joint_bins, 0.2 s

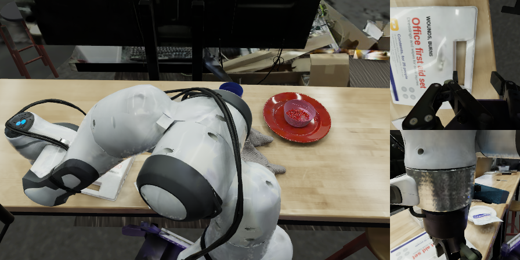R joints 42 5 44 -131 -17 135 -2, 66 524 68, 14 2 -99, -98 -16 -14, 60. Camera -212 1 908, 58 25 -78, 41 -91 0

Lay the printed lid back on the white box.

128 134 127 128 122 132 132 83
